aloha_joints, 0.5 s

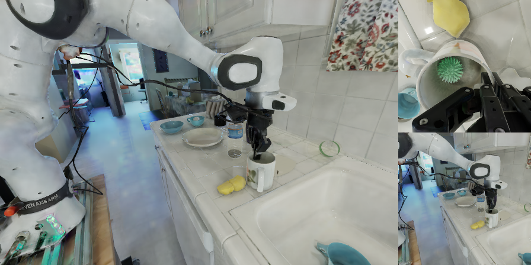R joints -22 28 -4 -95 3 122 3, 613 -286 81, 0 0 -100, 48 88 0, 7. Camera 217 -602 376, 46 80 -38, 85 -52 -7
[-0.377, 0.484, -0.072, -1.650, 0.045, 2.132, 0.049, 0.08]

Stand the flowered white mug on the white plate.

[-0.360, 0.277, -0.041, -1.711, 0.024, 1.988, 0.009, 0.00]
